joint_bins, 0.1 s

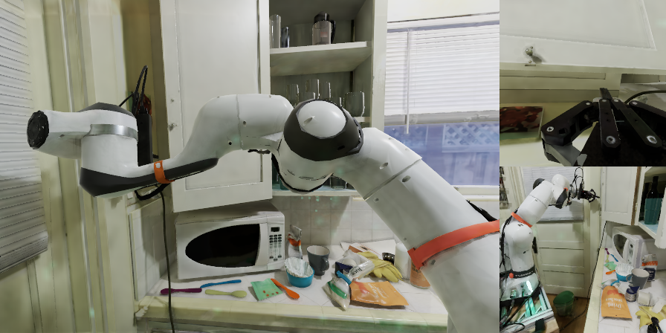R joints 16 43 51 -62 -111 79 -1, 722 322 531, 72 -67 -19, -21 6 -98, 0. Camera -74 448 563, 85 -52 -9, -53 -85 -2

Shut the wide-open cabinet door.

128 128 128 128 128 128 128 1
